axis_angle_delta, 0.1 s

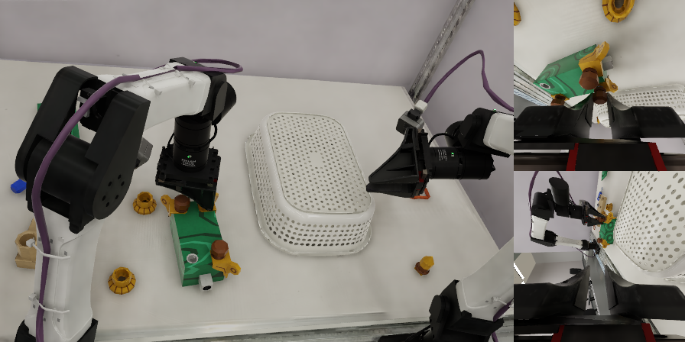R 240 -202 188, 23 94 -26, 18 -30 -94, 31. L 280 78 88, -1 -1 -100, 98 -20 0, 27. Camera -249 190 731, 66 -24 -71, -15 -97 19

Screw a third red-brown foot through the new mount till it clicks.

right position: 0.0 0.0 0.0; rotation: 0.04 -0.87 0.49 0.1; gripper: 3.1
left position: 0.0 0.2 -0.1; rotation: 0.07 -0.06 -1.00 6.0; gripper: 0.1
